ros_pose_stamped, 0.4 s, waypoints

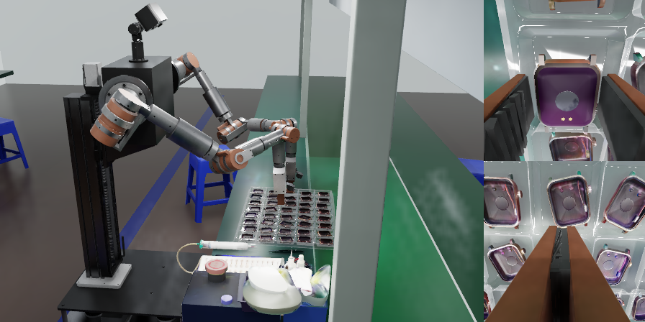R 490 -28 74, 7 1 -100, 0 -100 -1, 0. L 523 207 32, 1 0 -100, 0 -100 0, 37. Camera 517 -1776 874, -10 93 -34, 99 10 0
right_pose: {position: {x: 0.4897, y: -0.0280, z: 0.0735}, orientation: {x: -0.999, y: -0.001, z: -0.035, w: 0.004}}
right_gripper: {position: 0.0000}
left_pose: {position: {x: 0.5230, y: 0.2074, z: 0.0320}, orientation: {x: 1.000, y: -0.002, z: 0.005, w: 0.001}}
left_gripper: {position: 0.0373}

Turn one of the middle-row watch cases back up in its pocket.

right_pose: {position: {x: 0.4921, y: -0.0303, z: 0.0743}, orientation: {x: -0.999, y: 0.002, z: -0.034, w: 0.001}}
left_gripper: {position: 0.0287}
